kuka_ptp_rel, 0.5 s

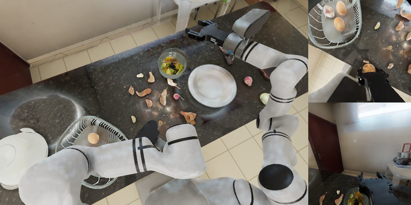R joints 26 82 -51 -104 -118 -73 176, 528 -320 233, 93 26 -26, 27 -96 -1, 62. L joints -117 -88 133 87 68 93 -312, 170 -28 32, -3 7 -100, 45 -89 -7, 61. Camera 180 11 645, 32 -15 -93, -43 -90 0

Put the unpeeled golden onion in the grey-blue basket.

L: PTP_REL {A1 0.08, A2 0.06, A3 -0.02, A4 0.21, A5 0.18, A6 -0.02, A7 -0.35}
L: GRIP(13.7)
